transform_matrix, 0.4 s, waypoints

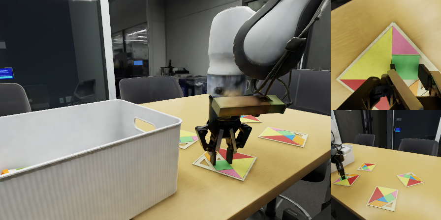R 359 204 21, 0 1 -100, 33 94 1, 40. Camera 26 535 273, 86 -45 -26, -47 -88 -2
matrix: -0.944 0.329 0.005 0.359 0.329 0.944 0.009 0.204 -0.001 0.010 -1.000 0.021; gripper: 0.040

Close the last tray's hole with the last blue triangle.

matrix: -0.943 0.331 0.000 0.357 0.331 0.943 0.003 0.203 0.001 0.003 -1.000 0.065; gripper: 0.070
